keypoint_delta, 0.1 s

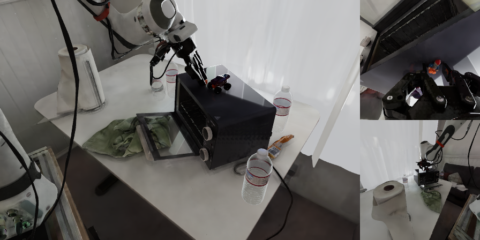R 57 415 747, 44 89 -10, 22 0 97, 38. Camera 634, -4 62 78, 100 6 0

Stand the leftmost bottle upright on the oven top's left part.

R500500500499500496501500504
